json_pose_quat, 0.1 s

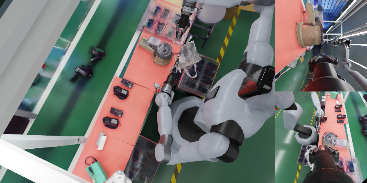R 390 -345 183, -9 46 -88, 98 17 0, 17. L 327 -244 114, 10 -99 11, -1 11 99, 8. Camera 325 340 1365, 11 -20 -97, -89 -46 0
{"right": {"position": [0.390, -0.345, 0.183], "rotation": [0.186, -0.624, -0.743, -0.154], "gripper": 0.017}, "left": {"position": [0.327, -0.244, 0.114], "rotation": [0.745, 0.665, 0.033, 0.037], "gripper": 0.008}}

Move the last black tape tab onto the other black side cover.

{"right": {"gripper": 0.018}, "left": {"position": [0.331, -0.244, 0.115], "rotation": [0.747, 0.663, 0.034, 0.037], "gripper": 0.007}}
